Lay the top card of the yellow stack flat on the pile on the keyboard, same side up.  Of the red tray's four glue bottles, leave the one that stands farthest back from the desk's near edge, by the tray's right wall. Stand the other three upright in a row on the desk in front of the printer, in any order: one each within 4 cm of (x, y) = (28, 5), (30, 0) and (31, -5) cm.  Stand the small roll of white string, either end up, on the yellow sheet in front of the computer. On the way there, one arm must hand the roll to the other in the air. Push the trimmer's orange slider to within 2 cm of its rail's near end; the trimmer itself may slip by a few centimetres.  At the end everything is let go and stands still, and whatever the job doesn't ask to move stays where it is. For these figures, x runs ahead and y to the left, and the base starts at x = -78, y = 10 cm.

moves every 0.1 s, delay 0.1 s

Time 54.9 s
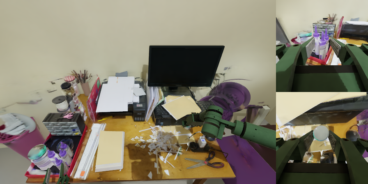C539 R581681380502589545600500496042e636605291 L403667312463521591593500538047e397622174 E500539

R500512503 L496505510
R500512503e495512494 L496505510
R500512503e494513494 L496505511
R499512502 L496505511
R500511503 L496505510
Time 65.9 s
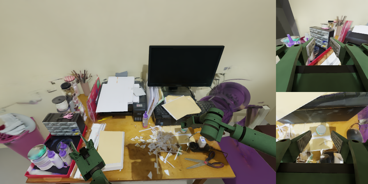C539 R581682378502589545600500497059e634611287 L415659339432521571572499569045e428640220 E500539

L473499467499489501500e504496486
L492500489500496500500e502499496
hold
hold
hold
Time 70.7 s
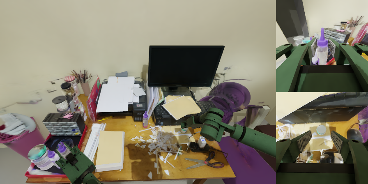C539 R581682378502589545600500497059e634611287 L408657334427521565566500575031e423642222 E500539

L555501559503522499500e490506527
L571501567503527500500e489506535
L584501568503530500500e487504541
L591502564503531501500e487501546
L592503557502532502500e485498549
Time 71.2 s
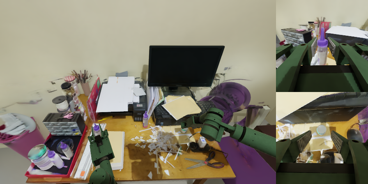C539 R581682378502589545600500497059e634611287 L450659369471517594595496530031e417643240 E500539

L588506547501531502500e484495549
L579508538500528502500e485491549
L567509530499526502500e485488546
L553508524499522502500e486486542
L540508519499518502500e488485537
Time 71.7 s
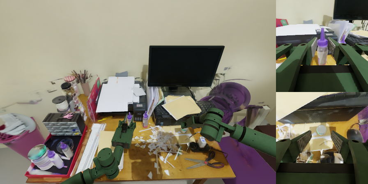C539 R581682378502589545600500497059e634611287 L493664389523519595597500476031e410639264 E500539

L528506515498514501500e490487529
L517503511498509501500e493490521
L509501506500505501500e496494512
L502500502e498498504
hold
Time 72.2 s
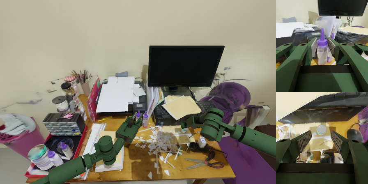C539 R581682378502589545600500497059e634611287 L502666393538521590592501461031e406634275 E500539

hold
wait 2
L500504500
L500509500
L500511500
L500511500e509506488
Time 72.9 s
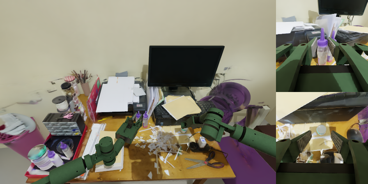C539 R581682378502589545600500497059e634611287 L502669393538521590592501461031e407635274 E500539

L501510500e509506487
L500510499
L500504499499500499517
L500501500499500500517
L500500500500500501513
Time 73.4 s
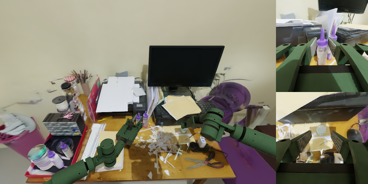C539 R581682378502589545600500497059e634611287 L502672393538521590592500461038e410636271 E500539

hold
hold
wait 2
L498497496
L496494493
L497492493
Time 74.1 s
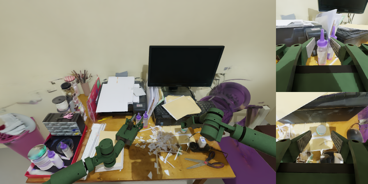C539 R581682378502589545600500497059e634611287 L501671392538521590592500461046e408636271 E500539

L498490493e496505490
L498490494e497506489
L496491495
L497490494
L498490494
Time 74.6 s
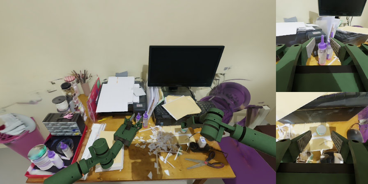C539 R581682378502589545600500497059e634611287 L500665388538521590592500461046e405638268 E500539

L499495497
hold
hold
hold
L494502497500499500500e498503495
L478509490500494500500e494508483
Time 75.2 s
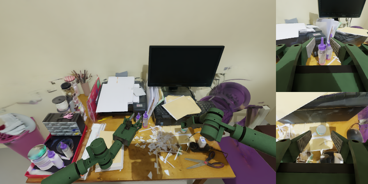C539 R581682378502589545600500497059e634611287 L498664387537521590592500462046e403640264 E500539

L456517479499488501500e490513468
L437520466499484501500e484516453
L419519455499480501500e481515440
L405513444498476501500e479511432
L396505433499473499500e478504428
